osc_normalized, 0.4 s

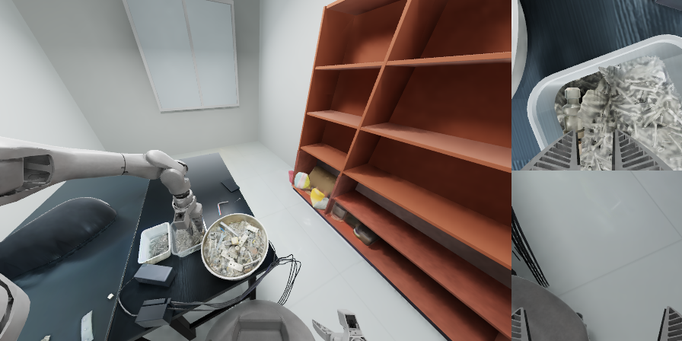R 203 -283 -177, 50 -2 -87, 0 -100 2, 119. L 459 309 57, 0 0 -100, -17 98 0, 31. Base. Camera 48 23 675, 84 1 -54, 1 -100 0

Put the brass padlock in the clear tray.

[-0.002, -0.001, -0.001, 0.000, 0.000, 0.000, -0.98, -0.033, -0.030, 0.320, 0.008, 0.013, 0.004, 0.46, 0.000, 0.000, 0.000]
